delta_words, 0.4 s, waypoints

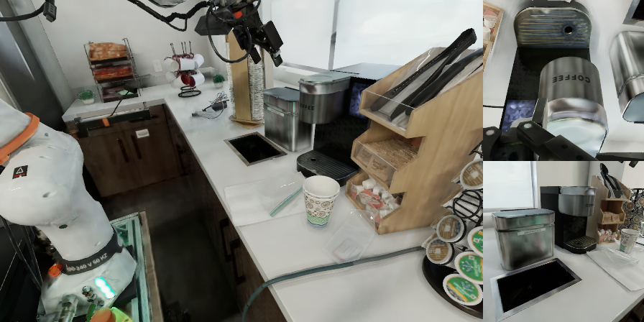R 64 95 663, 43 87 26, -52 0 86, 88. Camera 487, -4 50 87, 100 9 0

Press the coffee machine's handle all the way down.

done
